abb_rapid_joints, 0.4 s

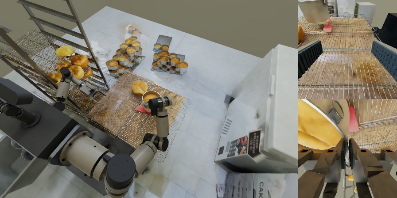R joints 155 -79 62 80 65 -104 -29, 464 -275 147, 14 55 -82, -97 25 0, 5. L joints 48 121 58 83 151 118 82, 347 48 123, -1 -93 -37, -100 1 1, 76. Camera 47 -521 1036, 45 24 -86, 48 -88 1
T_ROB_R: MoveAbsJ [154.6,-79.0,61.9,80.5,65.0,-104.0,-29.2], vmax, fine, tool0;
T_ROB_R: g_MoveTo 5.3;
T_ROB_L: MoveAbsJ [48.0,120.9,58.4,82.9,151.4,118.0,81.5], vmax, fine, tool0;
T_ROB_L: g_MoveTo 75.6;

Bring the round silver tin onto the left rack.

T_ROB_R: MoveAbsJ [149.4,-85.9,60.9,93.1,62.1,-108.0,-21.0], vmax, fine, tool0;
T_ROB_R: g_MoveTo 0.0;
